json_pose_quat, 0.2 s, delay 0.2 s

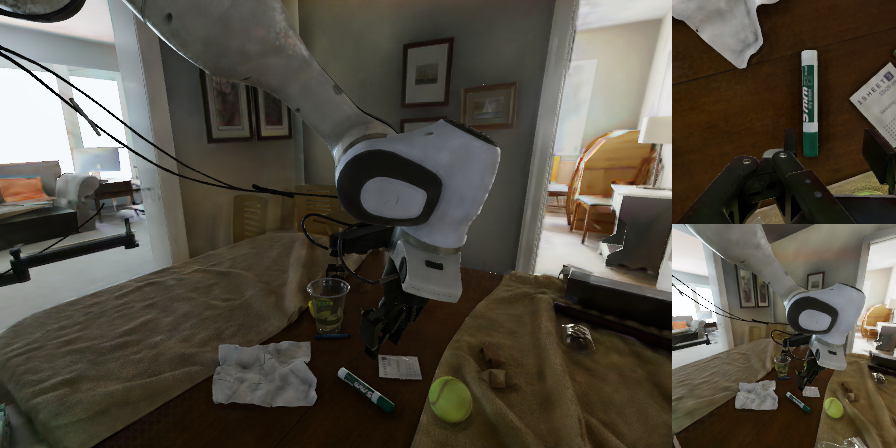R 558 -166 116, -1 31 -95, 100 1 -1, 52. Camera 203 -454 440, 64 72 -27, 75 -66 0
{"arm": {"position": [0.558, -0.166, 0.116], "rotation": [0.115, -0.694, -0.702, -0.109], "gripper": 0.052}}

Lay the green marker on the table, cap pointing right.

{"arm": {"position": [0.556, -0.166, 0.116], "rotation": [0.113, -0.696, -0.701, -0.108]}}
